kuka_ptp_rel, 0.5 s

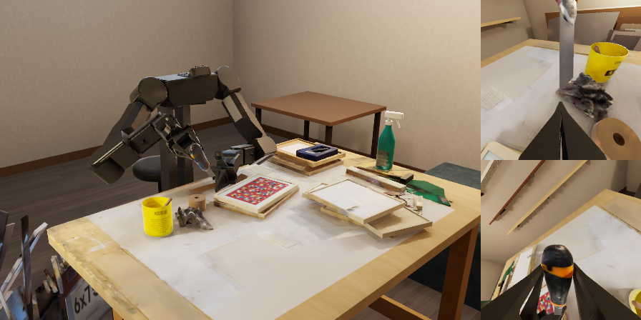R joints -34 48 19 -129 -74 -70 41, 471 -310 296, 92 7 -38, -17 -80 -57, 44. L joints 39 -6 -66 91 33 6 -35, 426 -189 112, 46 -80 -39, -88 -47 -8, 0. Camera 1662 -1186 806, -70 63 -34, 67 74 0

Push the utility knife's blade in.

R: PTP_REL {A1 0.04, A2 -0.07, A3 -0.02, A4 0.00, A5 0.00, A6 0.00, A7 0.09}
R: GRIP(0.0)
L: PTP_REL {A1 -0.05, A2 0.01, A3 -0.01, A4 -0.01, A5 -0.06, A6 0.01, A7 0.02}
